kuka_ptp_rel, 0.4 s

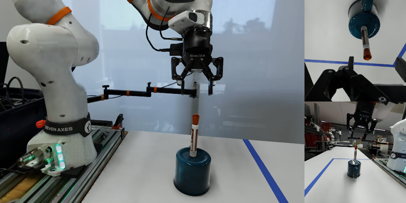R joints -10 -28 31 -153 -14 123 110, 362 42 260, 5 -42 -90, 100 9 1, 70. Camera 331 -485 385, -16 95 -28, 99 17 1

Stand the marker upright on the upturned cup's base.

PTP_REL {A1 -0.04, A2 -0.11, A3 0.06, A4 -0.18, A5 0.02, A6 0.21, A7 -0.07}
GRIP(70.1)
